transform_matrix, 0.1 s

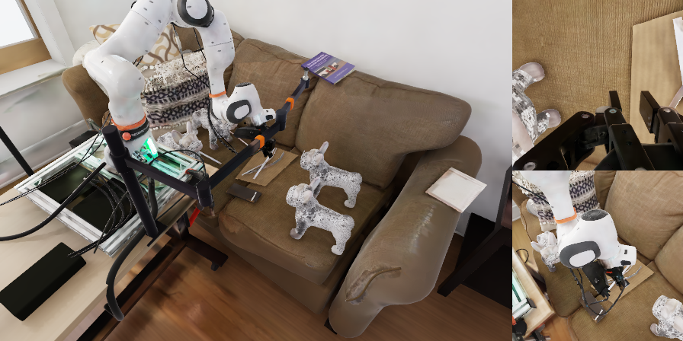R 385 -371 177, 0 -37 -93, 10 93 -36, 25. Camera -531 -898 1138, 59 38 -71, 55 -84 0
matrix: -0.995 0.098 0.001 0.385 0.091 0.926 -0.365 -0.371 -0.037 -0.363 -0.931 0.177; gripper: 0.025

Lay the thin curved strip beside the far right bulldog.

matrix: -0.988 0.157 -0.011 0.370 0.155 0.958 -0.240 -0.342 -0.027 -0.239 -0.971 0.170; gripper: 0.024
